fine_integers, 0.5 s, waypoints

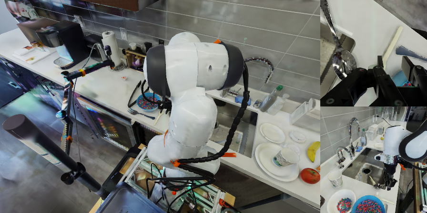R 315 254 276, -15 25 -96, -53 80 29, 35. Camera -223 -43 1052, 55 34 -76, 52 -86 0
31461,25387,27562,8684,-29123,-4357,3539

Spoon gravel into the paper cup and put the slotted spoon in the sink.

31566,15166,23162,12482,-30221,-810,3552
